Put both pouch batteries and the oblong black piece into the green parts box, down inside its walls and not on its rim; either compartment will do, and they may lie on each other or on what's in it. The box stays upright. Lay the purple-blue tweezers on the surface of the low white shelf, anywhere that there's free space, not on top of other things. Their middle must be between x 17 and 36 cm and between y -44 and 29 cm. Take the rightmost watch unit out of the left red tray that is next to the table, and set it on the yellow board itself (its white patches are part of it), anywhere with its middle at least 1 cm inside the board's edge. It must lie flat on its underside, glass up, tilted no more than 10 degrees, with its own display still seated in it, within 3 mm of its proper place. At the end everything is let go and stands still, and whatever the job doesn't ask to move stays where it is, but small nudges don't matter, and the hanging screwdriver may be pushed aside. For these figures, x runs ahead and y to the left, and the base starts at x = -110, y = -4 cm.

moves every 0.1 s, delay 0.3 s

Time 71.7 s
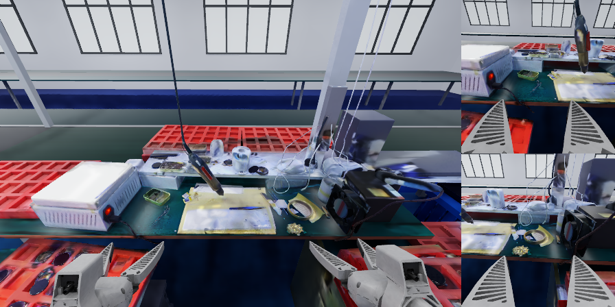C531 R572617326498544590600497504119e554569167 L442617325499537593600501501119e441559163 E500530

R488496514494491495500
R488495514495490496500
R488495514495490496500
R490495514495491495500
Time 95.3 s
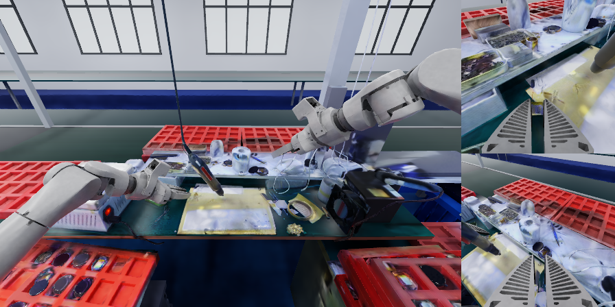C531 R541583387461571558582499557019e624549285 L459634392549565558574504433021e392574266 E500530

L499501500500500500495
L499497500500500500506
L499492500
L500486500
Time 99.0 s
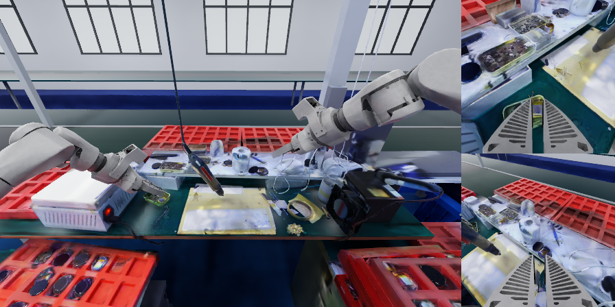C531 R541583387461571558582499557019e624549285 L436626386543580543569501428019e385552271 E500530

L499509500
L499509501
L499506500500500501514
L500503500500500501506
hold
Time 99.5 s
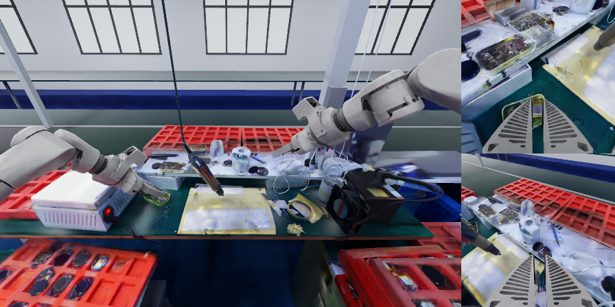C531 R541583387461571558582499557019e624549285 L436628386543579542569501427019e385553271 E500530

hold
hold
hold
hold
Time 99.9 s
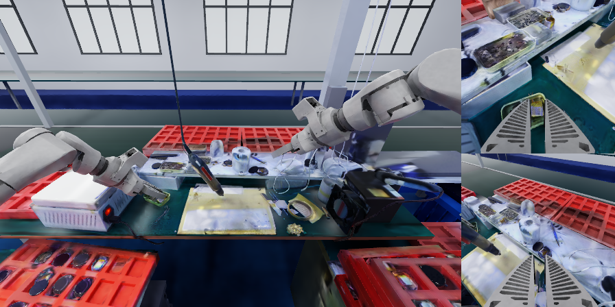C531 R541583387461571558582499557019e624549285 L436629386543580542569501427026e385553271 E500530

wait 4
L502495501500499499500
L504489501501498499500
L514484505505495496500
L525486506508493494500
L540500504511490491500
L551506506513487488500
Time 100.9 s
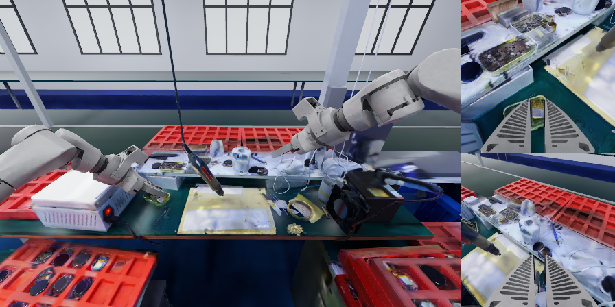C531 R541583387461571558582499557019e624549285 L437625387542578546571503430025e386556270 E500530

L553519502511488488495
L548521503510490489495e530555475
L531517506507494493493e519530486
L520515506502498496495
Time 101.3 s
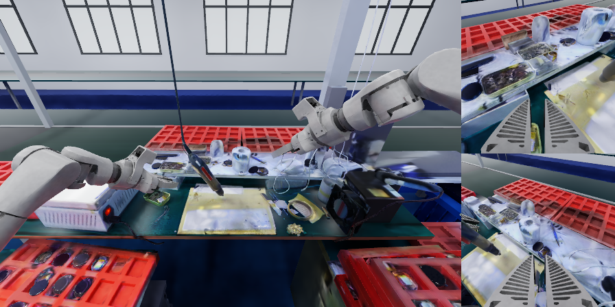C531 R541583387461571558582499557019e624549285 L450622393540563566582507443024e390573262 E500530

L507507505
L501501503
L499499502
hold
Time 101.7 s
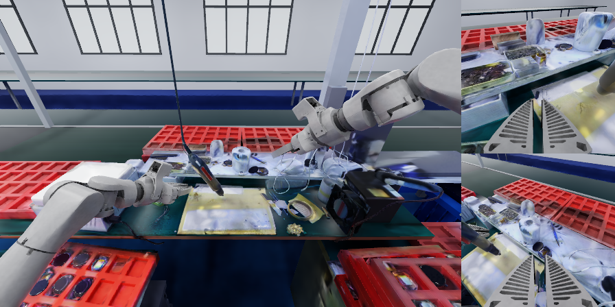C531 R541583387461571558582499557019e624549285 L461629395540555573586504450015e398586257 E500530

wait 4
L506504513501502500500
L513509525501504500500
L510505523500503500500
L504501516
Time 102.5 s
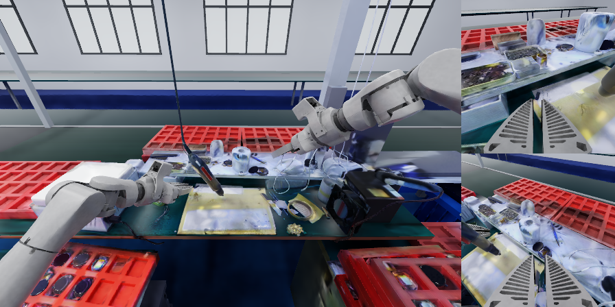C531 R541583387461571558582499557019e624549285 L462629396540555573586504450015e398586259 E500530

L505504511
L506506507
L504504504
L502503501
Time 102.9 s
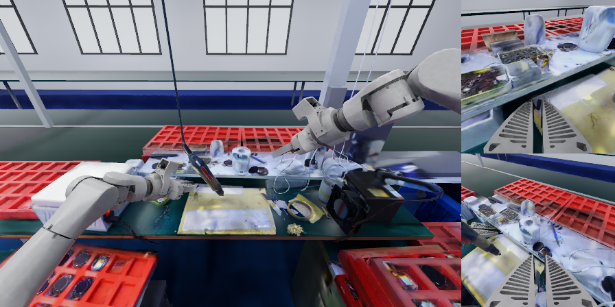C531 R541583387461571558582499557019e624549285 L465632403542555572585505447015e400585265 E500530

L501503500
L501503500500500500495
L502503499500500499495
L502503499500500499495
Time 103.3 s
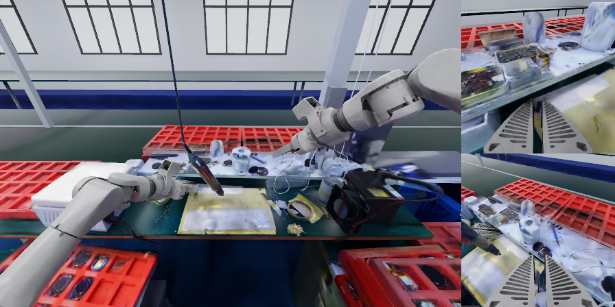C531 R541583387461571558582499557019e624549285 L466634405542555572585505447015e401585267 E500530

L500502499500500500495
L500502499500500500495
L500502499
L499502499
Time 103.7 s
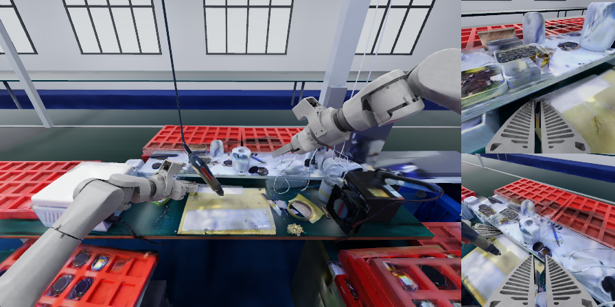C531 R541583387461571558582499557019e624549285 L467634405542554573585504447006e401586267 E500530

L499502499
L500497499499500500506
L500492499
L495485491
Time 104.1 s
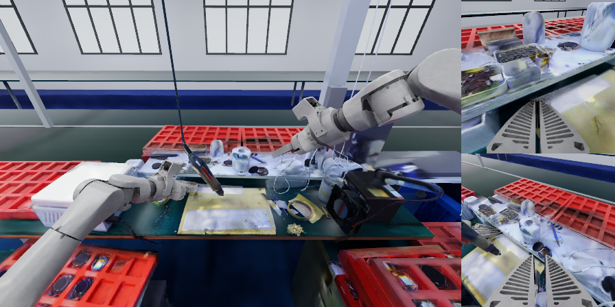C531 R541583387461571558582499557019e624549285 L467634405543554573585504447004e401586266 E500530

L491480484
L492489483
L497497486
L499498489
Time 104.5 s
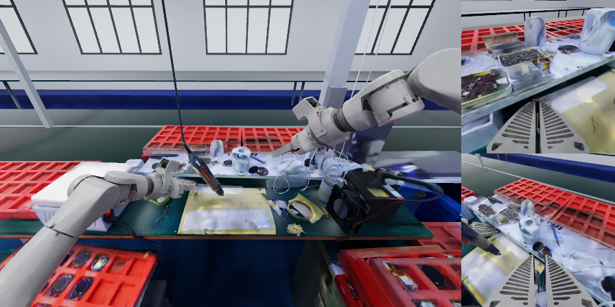C531 R541583387461571558582499557019e624549285 L464630404542554573585504448004e400585265 E500530

L499497491
L500498493
L500498494
L500497494
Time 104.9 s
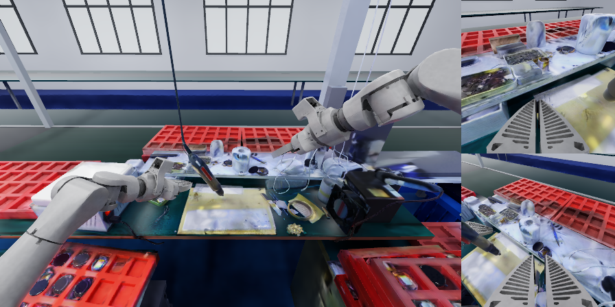C531 R541583387461571558582499557019e624549285 L462628399542554573585505448004e398584261 E500530

L500497494
L501498495
L502499496
L503498498
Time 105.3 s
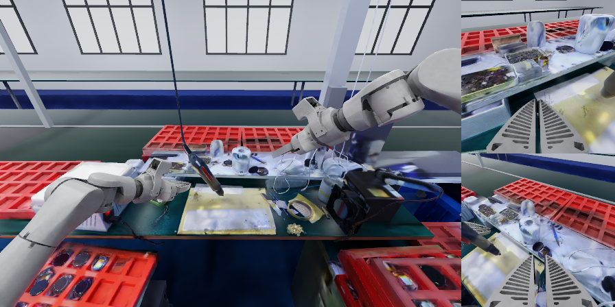C531 R541583387461571558582499557019e624549285 L460627397542554573585505448004e397584259 E500530

L503498499
L502498499
L503497499
L502498500
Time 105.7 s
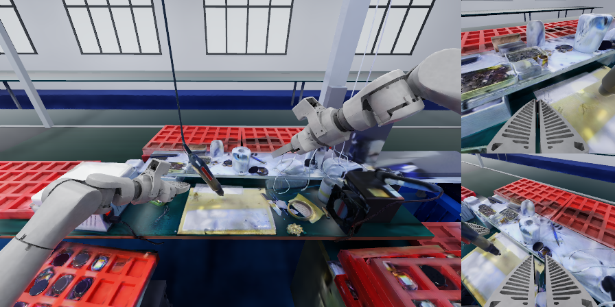C531 R541583387461571558582499557019e624549285 L460628396542555573585504448004e396584258 E500530

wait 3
L493497497499502501500
L486494494497503502500
L466492488494505504500
L452492481490507506500
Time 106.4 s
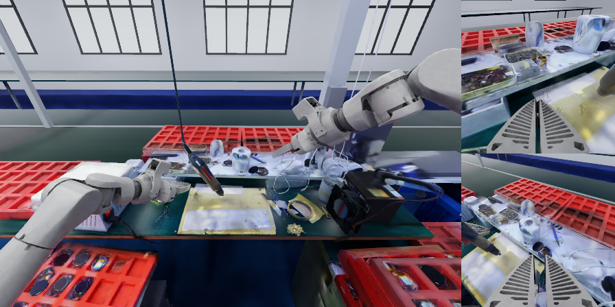C531 R541583387461571558582499557019e624549285 L461627395543555572584504447004e395583258 E500530

L445499481490507507500
L447504483491507507500
L463508490494505505500
L476510497497502504500
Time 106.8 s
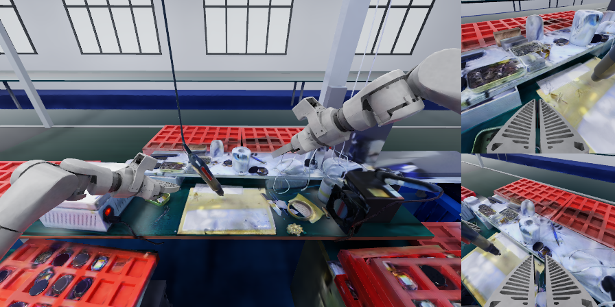C531 R541583387461571558582499557019e624549285 L449625389546563562579502439004e388572259 E500530

L490511500
L495512500
L497509500500500501514
L498506500500500501507
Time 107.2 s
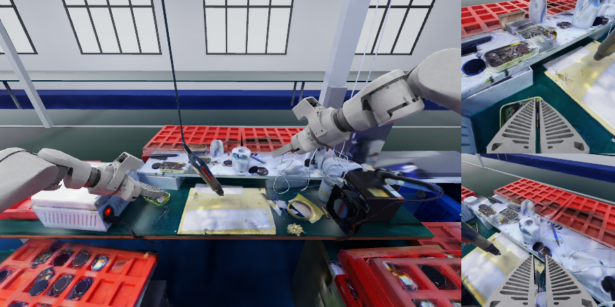C531 R541583387461571558582499557019e624549285 L437627385547570554575501434004e384560259 E500530

L498503501
L498502501
L498502501
L498502500
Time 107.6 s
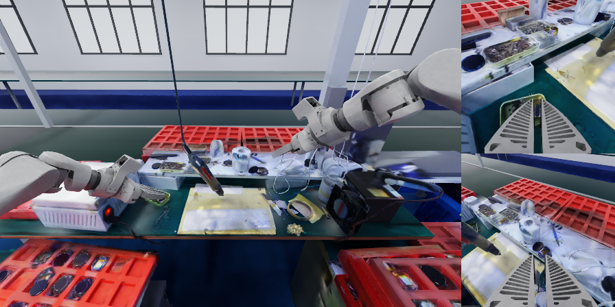C531 R541583387461571558582499557019e624549285 L436629385546570554575501434012e384561259 E500530

hold
hold
hold
hold
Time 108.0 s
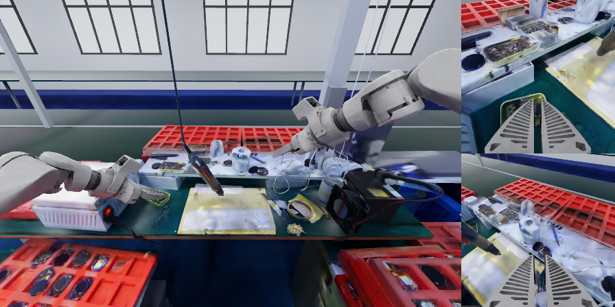C531 R541583387461571558582499557019e624549285 L436630385546571554575501434011e384561259 E500530

L500492500
L501486498499500500500
L504482484495500504506
L507479472491501507506
L506483459488503512518
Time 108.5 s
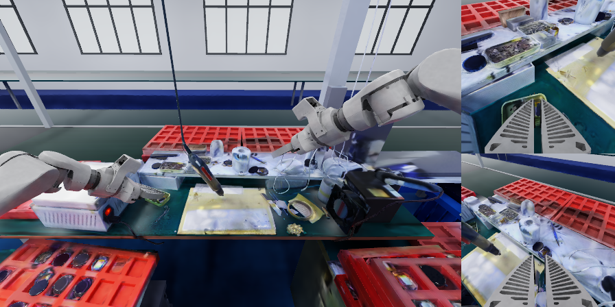C531 R541583387461571558582499557019e624549285 L436629385546571554575502434011e384560259 E500530

L505487451486504514515
L502490455487503513518
L498491464490502511511
L486488477495501511512
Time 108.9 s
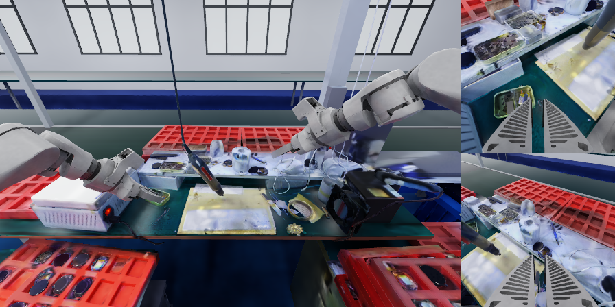C531 R541583387461571558582499557019e624549285 L438623372537582542573502432024e382551262 E500530

L484482486498500509508
L491488487497501506509
L492485493499501506506
L495485494500501505500
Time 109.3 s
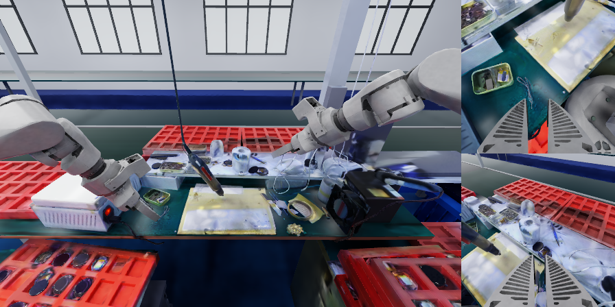C531 R541583387461571558582499557019e624549285 L438625355527593527570500429041e382532266 E500530

L495483497500501505500
L494487493499501505500
L495485493499502506500
L493487486498503508500
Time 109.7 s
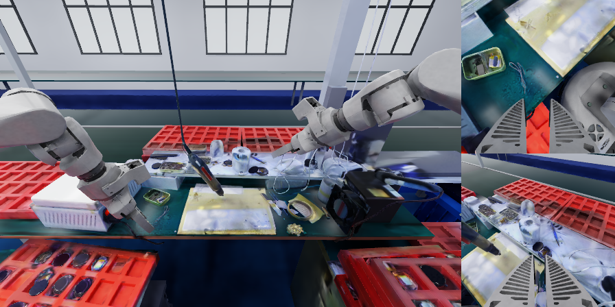C531 R541583387461571558582499557019e624549285 L436626347519596519569501427047e382521269 E500530

L490490479496504510500
L483495468494505513500
L478499463492506515500
L476506458491507515500
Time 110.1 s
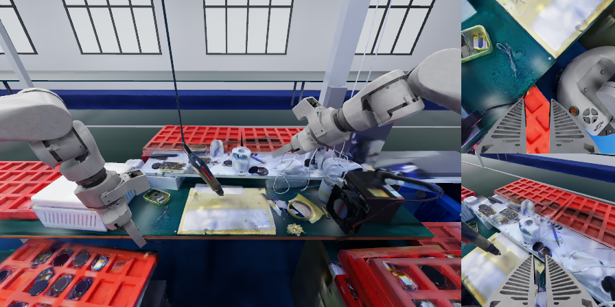C531 R541583387461571558582499557019e624549285 L432629335510599510566500425047e384512272 E500530

L474514452490507516500
L473520448489506515500
L470523447488506515500
L470525444488506514500e532492537
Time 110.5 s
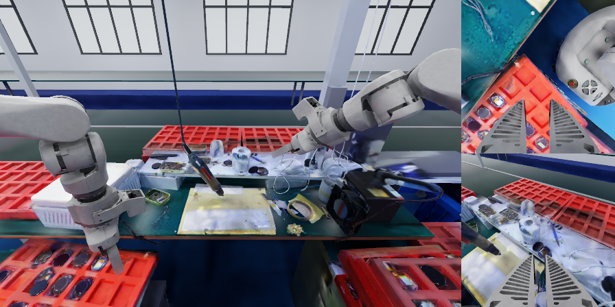C531 R541583387461571558582499557019e624549285 L423632318491600497560503420047e391500280 E500530

L470526446488507514500e538495541
L471524454490507513500
L469527450490507513500
L475525455491505510500
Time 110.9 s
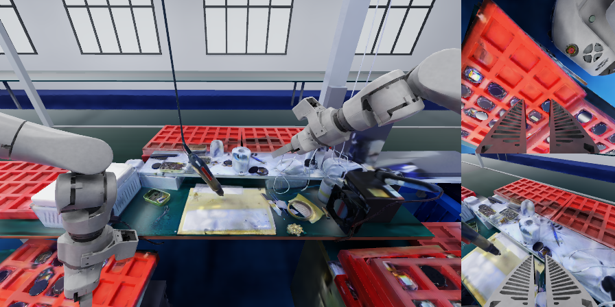C531 R541583387461571558582499557019e624549285 L412640299472595484554502416047e399498290 E500530

L480522463492504508500e524527527
L488519477495501505500e517523519
L494518488497500503500
L498511494
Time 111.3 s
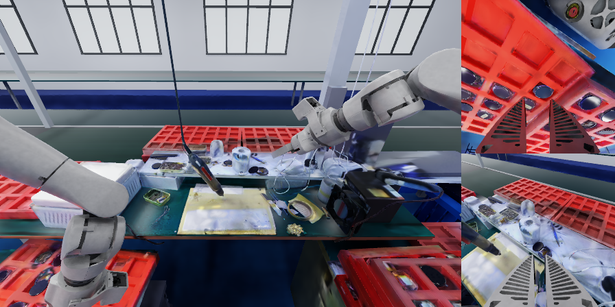C531 R541583387461571558582499557019e624549285 L400651282454586477545501411047e411506304 E500530

L500504495
L501500497
L501499498
L501499498
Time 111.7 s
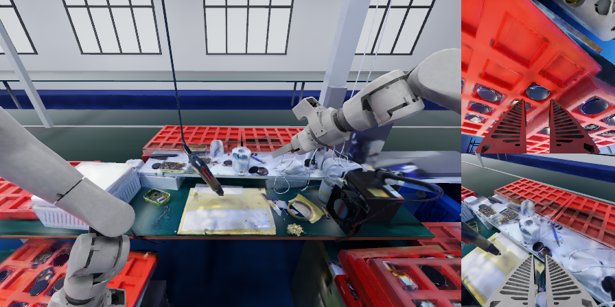C531 R541583387461571558582499557019e624549285 L397656277450583475544500410047e416512309 E500530

L500500498
L500500499
hold
L500502498
L499504498
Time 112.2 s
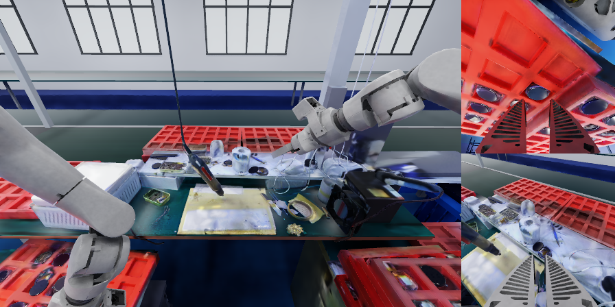C531 R541583387461571558582499557019e624549285 L397656277450583475545500411047e416512310 E500530

L499505499
L500505501
L500504501
L500504501
L500504502
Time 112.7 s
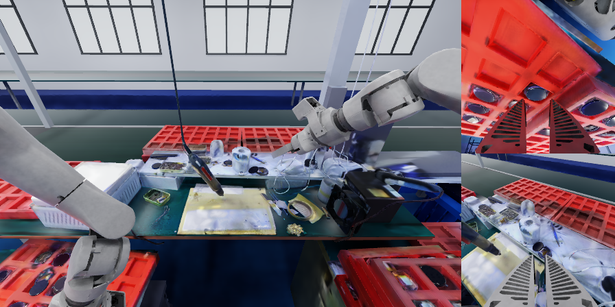C531 R541583387461571558582499557019e624549285 L397657276450583474545499411047e416513310 E500530

L500504502
L500504502e496505498
L499504502e495505498
L497503501
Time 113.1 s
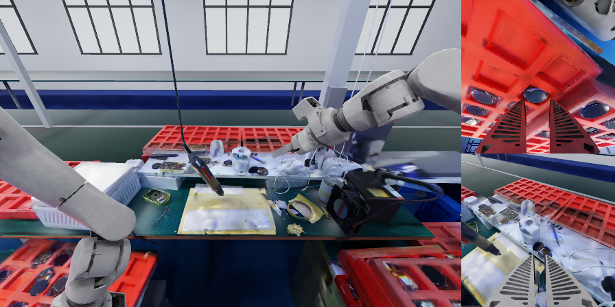C531 R541583387461571558582499557019e624549285 L397658276450583474545499411047e416514310 E500530

L498503501
L499503501
L499503502
L499502503
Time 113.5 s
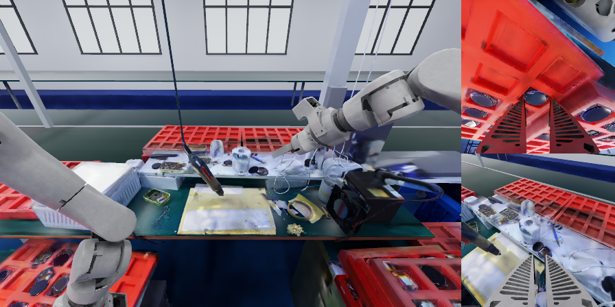C531 R541583387461571558582499557019e624549285 L397660276450583474545499411047e415516310 E500530

L499502503
L499502502
L500501502
hold
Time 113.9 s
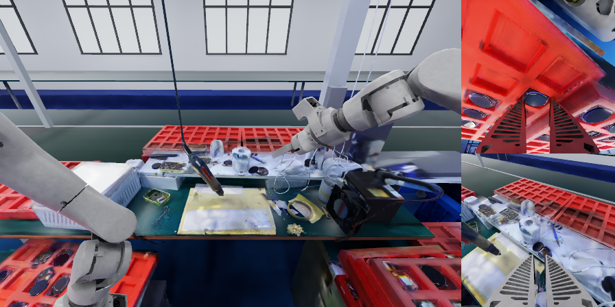C531 R541583387461571558582499557019e624549285 L397660276450583474545499411047e415517310 E500530

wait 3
L500501501
L500501501500501500500
hold
hold
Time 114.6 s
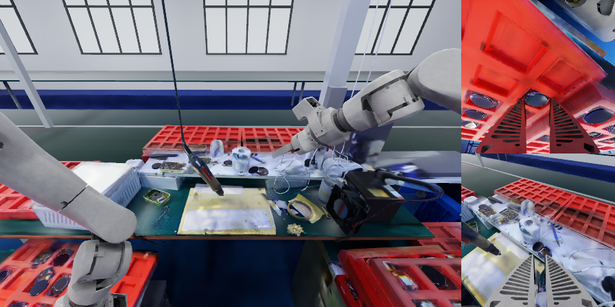C531 R541583387461571558582499557019e624549285 L397661277450583474545499411047e415517310 E500530

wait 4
L499500500
L499501500
hold
hold
L500500500500500500495
L500500500500500500495
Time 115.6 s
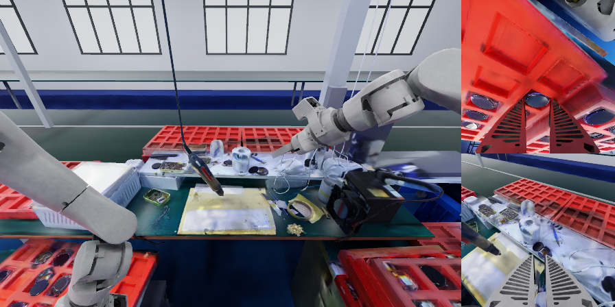C531 R541583387461571558582499557019e624549285 L397661277450583475544499410047e415517310 E500530

L500500500500500500492
L500500500500500500492
L500500500500500500495
L500500500500500500495
L500500500500500500506
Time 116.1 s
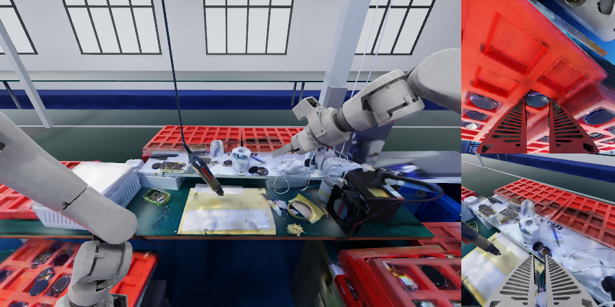C531 R541583387461571558582499557019e624549285 L397661277450583475544499410045e415517310 E500530

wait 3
L500500500500500500490
L500499500
L500497500
L500495500
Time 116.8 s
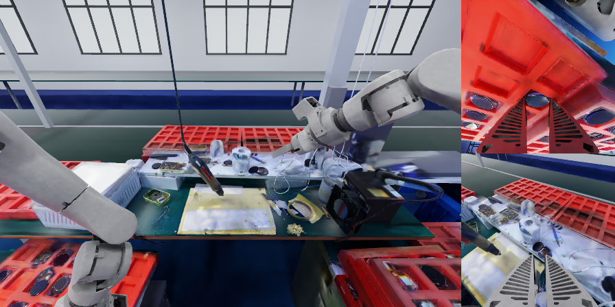C531 R541583387461571558582499557019e624549285 L397661277450583475544499410044e415517310 E500530

L500493499
L499492498
L499492497
L499492497
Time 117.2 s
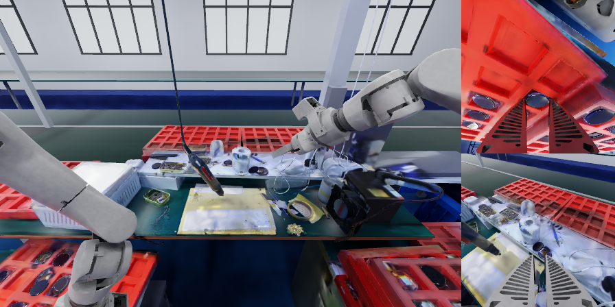C531 R541583387461571558582499557019e624549285 L398660278450583475544500410044e415516310 E500530

L499491497
L499490498
L499493498
L499497497
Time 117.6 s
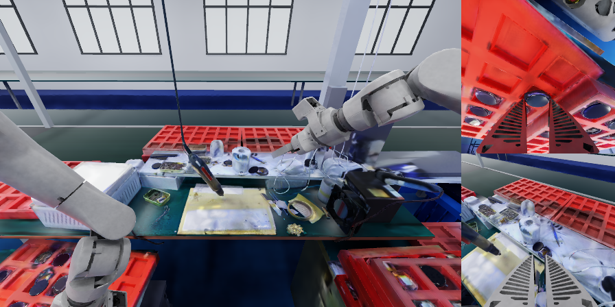C531 R541583387461571558582499557019e624549285 L398658278450583475544500410044e415514309 E500530

L499498496
L499498496
L499498497
L499499497
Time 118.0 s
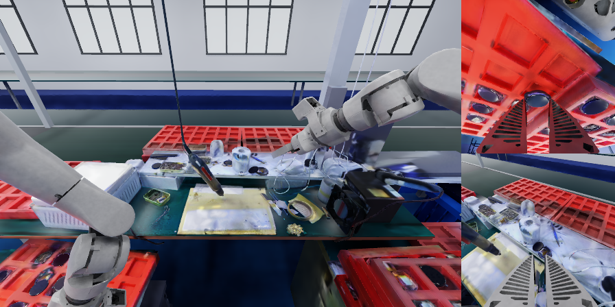C531 R541583387461571558582499557019e624549285 L397656278450583476544500410044e414513309 E500530

L499499498
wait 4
L501494502
L502487504500501499490
L505485513501504498490
L506485521502507497490
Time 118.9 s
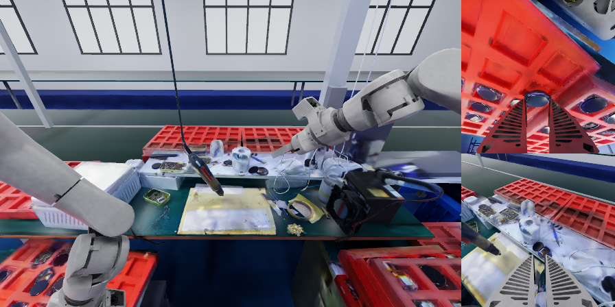C531 R541583387461571558582499557019e624549285 L397655277450583475544499410044e414512308 E500530

L509490532502512495490
L511494536502515494490e506482497
L512494534502515494490e511479499
L512492536502515495490
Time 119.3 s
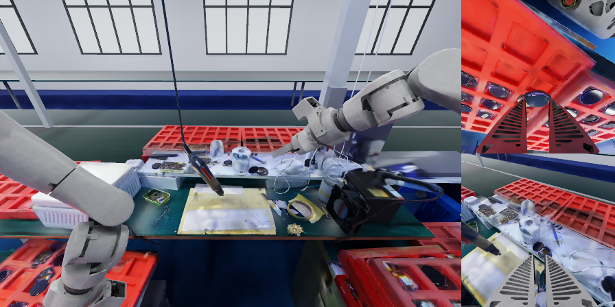C531 R541583387461571558582499557019e624549285 L399650283451585479538499407044e414506306 E500530

L512490536502514496490
L511488535502514496490
L512483536502514497490e522467495
L512479536501514498490e529462494
